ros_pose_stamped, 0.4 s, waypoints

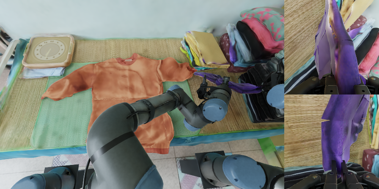R 345 -625 242, 40 -2 -92, 92 -4 40, 9. L 392 -480 209, 61 -65 -45, 59 0 81, 17. Camera 72 12 781, 45 -7 -89, -9 -100 4
right_pose: {position: {x: 0.3453, y: -0.6248, z: 0.2421}, orientation: {x: 0.708, y: 0.676, z: 0.141, w: 0.147}}
right_gripper: {position: 0.0088}
left_pose: {position: {x: 0.3922, y: -0.4801, z: 0.2090}, orientation: {x: 0.704, y: 0.479, z: 0.079, w: 0.519}}
left_gripper: {position: 0.0174}

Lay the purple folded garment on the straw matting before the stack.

right_pose: {position: {x: 0.2591, y: -0.6253, z: 0.1391}, orientation: {x: 0.714, y: 0.683, z: 0.104, w: 0.110}}
right_gripper: {position: 0.0000}
left_pose: {position: {x: 0.3022, y: -0.4802, z: 0.1032}, orientation: {x: 0.706, y: 0.504, z: 0.043, w: 0.495}}
left_gripper: {position: 0.0002}
